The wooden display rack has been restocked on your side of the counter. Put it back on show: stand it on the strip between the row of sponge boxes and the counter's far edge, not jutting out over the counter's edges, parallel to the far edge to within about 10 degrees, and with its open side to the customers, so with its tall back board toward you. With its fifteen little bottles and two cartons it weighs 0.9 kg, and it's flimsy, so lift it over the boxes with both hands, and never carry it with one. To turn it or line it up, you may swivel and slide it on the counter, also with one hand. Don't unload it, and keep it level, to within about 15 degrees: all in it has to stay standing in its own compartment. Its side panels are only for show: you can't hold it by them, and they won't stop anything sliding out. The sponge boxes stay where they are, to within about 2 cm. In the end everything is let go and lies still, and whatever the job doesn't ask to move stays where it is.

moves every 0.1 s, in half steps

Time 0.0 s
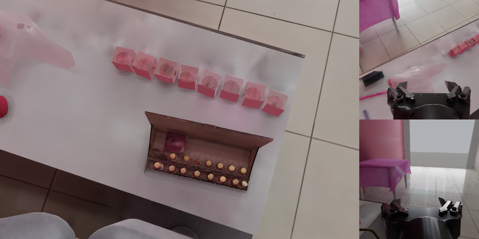C578 R609677287509526596600498491088e565688138 L385642328540584537568500426088e377576213

R492492501501496492500 L506500499
R484484504504492484500 L511500495500502502500
R469474507504488474500 L521500492500506502500
R461470508505484468500e531454469 L527500491500508502500e524470498
R453466510507480467500e537452469 L531500489500508504500e528464499
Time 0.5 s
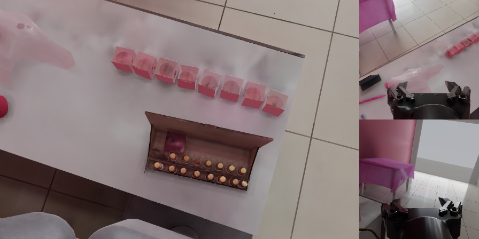C578 R603670289504520598598478500088e569683134 L389641326541584535565501424088e379574212

R455470508505480466500 L526506484497506506500
R455468508507480467500 L531504487498508504500
R457466508507480467500 L533502489500508504500
R457468508507480467500 L533502487500508504500e519480494
R455466508507480467500 L534504485500508504500e521478494
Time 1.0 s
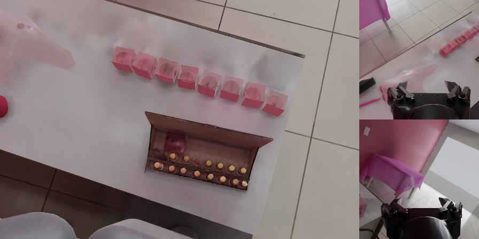C578 R593663291493515599587452513088e575678132 L396642324540586532561502421088e382570211

R455470508507480467500 L534506485500508504500
R453470508509478467500 L536504485500510504500
R453470508509478469500 L537502488500510504500
R455470508507478469500 L537502488500510504500
R455470508509478467500 L538506486498510504500
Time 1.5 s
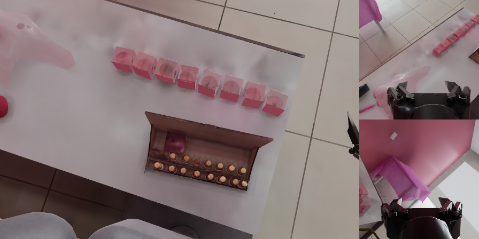C578 R579655293476512596562426524088e585674135 L405643320539587529554503416088e385568209

R455470508509476467500 L538506486497508506500e518482498
R453474508509476469500 L538506484499508506500e520482496
R457474508509478469500 L540506484499510506500
R455478506509476471500 L542508484500512504500
R453480506511476471500 L542508484500512504500
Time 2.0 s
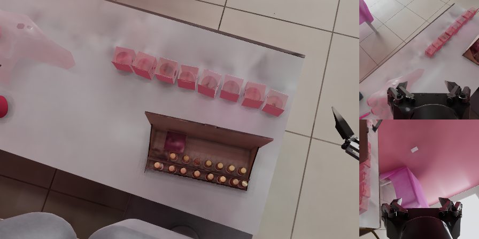C578 R567648294459513590533410528088e596669141 L415644316538589525547505412088e388565208

R455482506511476471500 L542508482497512506500
R453482506511476471500 L542506484499510506500
R455484506511476469500 L542508482499510506500
R455486506511476471500 L542510482497512506500
R455488504511476471500 L544510482497512506500
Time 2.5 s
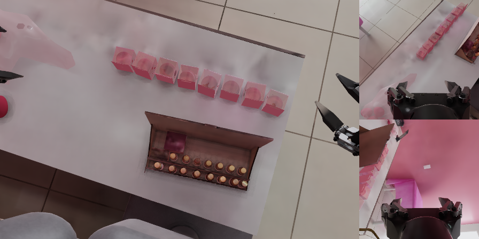C578 R554644295444517581501402522088e609660150 L425646312535591520538506408088e390563208

R455492504511476471500 L542510482499512506500
R455494504513476471500 L544510482499512506500
R458496502513476471500 L544510482497512506500e518484506
R460498500511476471500 L544512482497512506500e520482506
R460498500511476471500 L542512482499512506500
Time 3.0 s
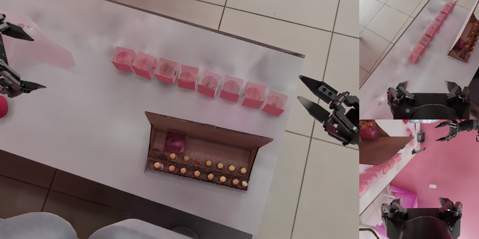C578 R543643295432525569472404507088e620645160 L435648308533593516528507404088e393560209

R462500500513476471500 L542512480499512506500
R462504498513476471500 L542512482497512506500
R464508499511476471500 L542514482497512506500
R464508497511476471500 L542514482499512506500
R468510497511478471500 L540512482499512506500
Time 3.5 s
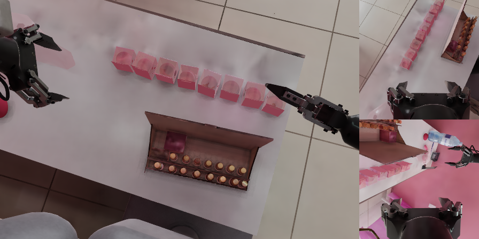C578 R534643295427535558450414490088e626624169 L445651304530594513518507402088e395559211

R468512497511476471500 L540512482497512506500e523482512
R468512495511476469500 L538514484497512506500e525480514
R470512495509476469500 L536514483499512506500
R471512493509474471500 L536514483499512506500
R474514496511474471500 L536512483497512506500
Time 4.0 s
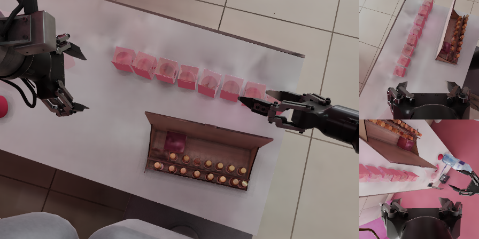C578 R525647293427552545432434467088e624600182 L455654300527596509507507401088e400555215

R476514494509476471500 L534512485497510506500
R477514492509476471500e470416541 L533512487499510506500
R478514494509474471500e464414541 L532514485499510506500
R482516494509474471500 L530514485497510506500e529482513
R482514494509474473500 L527512487498510504500e531482513
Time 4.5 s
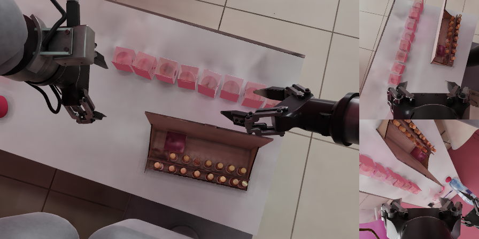C578 R519651291434567533428457445088e617582192 L463656297523597506498506400088e404551219

R481516492507472473500e452428538 L527512489500510504500
R481516492507472473500e442420537 L527512487499510506500
R487514493507474471500 L527512487497510506500
R489514493507474473500 L525510488498510504500
R487512493506472475500e437438528 L523510490500508504500
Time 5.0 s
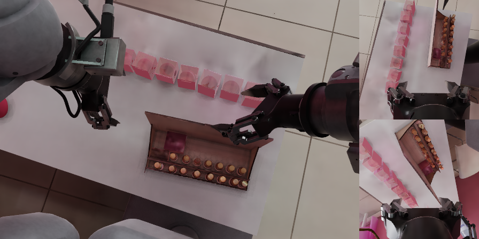C578 R515655288446581522437477426088e605566202 L469658295520598503490505401088e409548223

R487516491506470475500e425432525 L523510490500508504500
R493516493507470473500 L521512488500508504500
R491514493506472475500 L521510488500508504500
R489512493506472476500e426452517 L519510488498508504500
R493506493503482486500e429454503 L513506493500506504500
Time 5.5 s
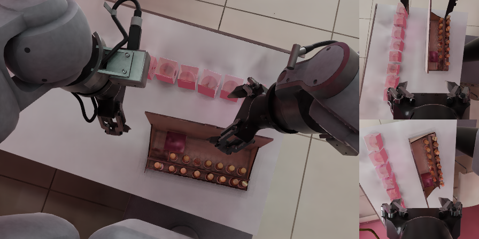C578 R512659285459590514455493411088e589554208 L474661292517599501483504402088e413547226

R500506498503484486500 L510504497500504502500
R498508498504482484500 L512504497500504502500
R492508495501482486500e445474509 L512506497
R494504497501488492500e452476499 L508502499500504502500
R502504500503490490500 L506502497
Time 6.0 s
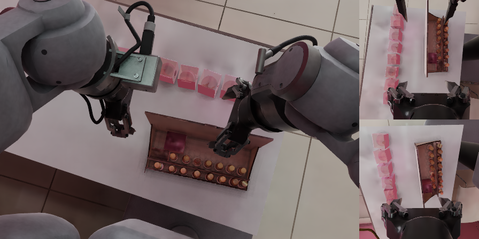C578 R511661284468594511467499406088e577547209 L477661291516599501480504402088e415546228

R498506498503486488500 L508502497500504502500
R495506493503482486500 L510504497
R494504495503484488500 L510504497500504502500
R496500498501492494500 L506502499
R498498502
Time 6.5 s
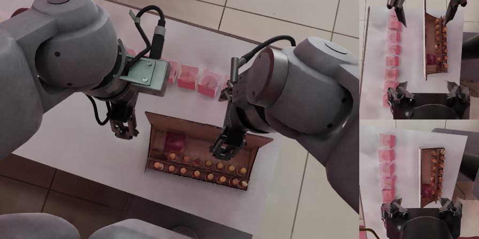C578 R511662283475596509477503403088e572546211 L478662291514599500478503403088e417545229

R498498502
hold
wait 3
R488528503501500506500 L506526499
R478550504503500510500 L512548497
R487544493499500506500 L505542488
